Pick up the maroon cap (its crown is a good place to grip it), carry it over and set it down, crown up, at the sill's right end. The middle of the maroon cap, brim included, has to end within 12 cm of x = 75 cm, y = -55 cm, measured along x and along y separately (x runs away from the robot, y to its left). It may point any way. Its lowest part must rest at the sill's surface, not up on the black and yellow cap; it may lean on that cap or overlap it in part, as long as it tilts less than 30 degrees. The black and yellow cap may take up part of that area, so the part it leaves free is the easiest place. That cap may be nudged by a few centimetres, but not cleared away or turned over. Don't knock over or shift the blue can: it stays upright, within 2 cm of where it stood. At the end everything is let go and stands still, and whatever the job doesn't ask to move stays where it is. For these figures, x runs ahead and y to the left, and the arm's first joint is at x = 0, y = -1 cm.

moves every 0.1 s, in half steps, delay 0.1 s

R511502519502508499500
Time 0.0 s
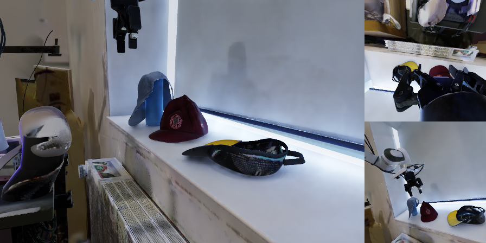C511 R461495460504599489449511585087e347396433

R523506537501514497500
R548512576504528495500
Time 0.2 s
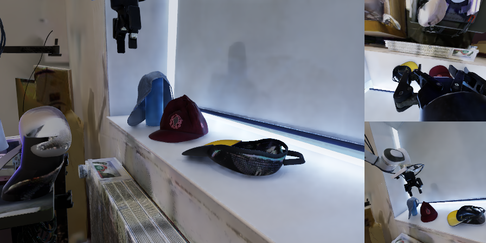C511 R462495461505599489452512587087e348396434

R569518610507540492500
R589530638507550492500
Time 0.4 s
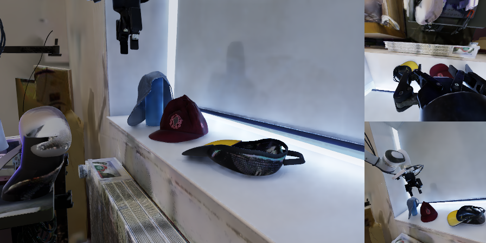C511 R464496466506599490458512590087e351395435

R601542652508556493500
R607552658509558492500
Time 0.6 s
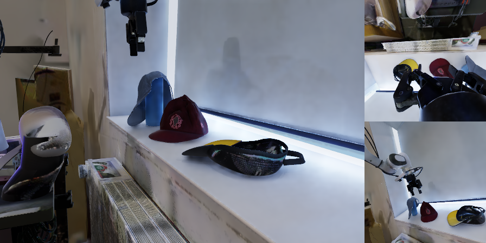C511 R471499479508599491474511596087e361394440

R611558660509560492500
R610564659509562492500
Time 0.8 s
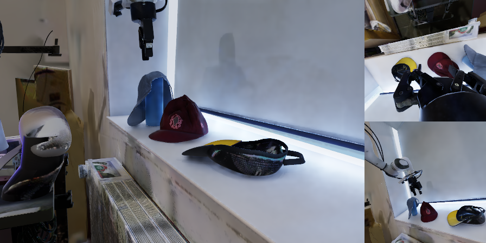C511 R478503490509599492488509599087e371395445

R612566658511562491500
R608568648509562491500
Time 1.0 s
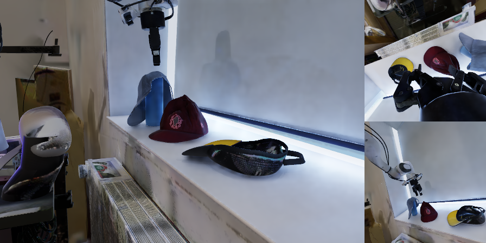C511 R483506499510599493500507600087e378396449

R606568640509560491500
R596562618506556490500
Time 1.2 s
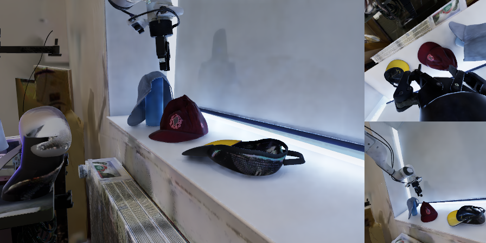C511 R490513511511599494519504598087e390401456

R586556603504550491500
R571542577502540492500
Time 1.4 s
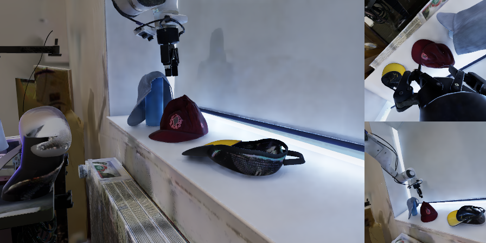C511 R495517519511599494530502595087e396404460

R558530559502532492500
R545514535501522493500
